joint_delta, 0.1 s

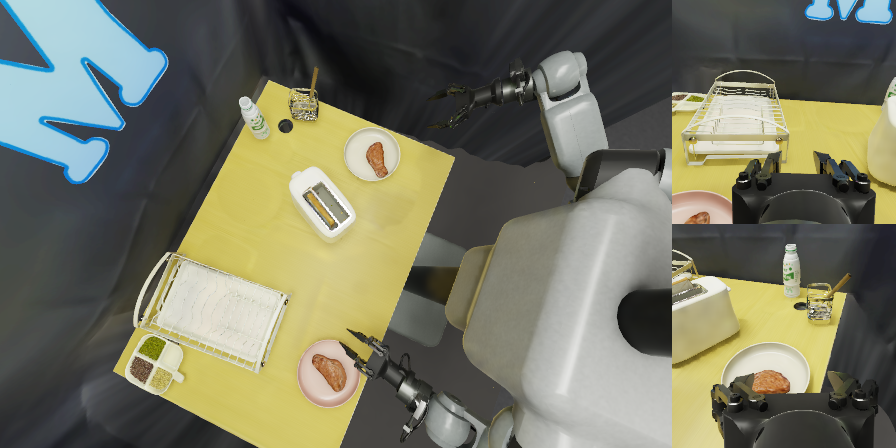R joints 83 -75 -86 116 5 -30 -79, 292 -446 210, 75 33 -58, 38 -93 -3, 89. L joints 135 -72 -45 -136 -25 -4 4, 255 259 199, 92 -12 -36, -9 -99 11, 41. Camera 364 87 953, 6 -14 -99, -91 -41 0

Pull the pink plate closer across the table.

L553505435504411493541495
